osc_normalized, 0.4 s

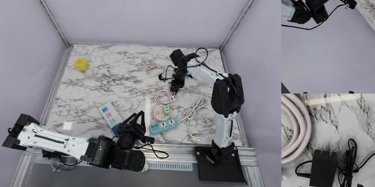R 388 -210 70, 9 5 -99, 99 -13 9, 54. L 93 -5 303, 94 -33 -13, 10 61 -78, 43. Camera -114 -29 872, 47 3 -88, 4 -100 -1

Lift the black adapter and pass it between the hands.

[0.001, -0.006, -0.162, -0.039, 0.076, -0.014, -0.11, 0.001, 0.002, 0.003, 0.000, -0.006, 0.003, 0.10]
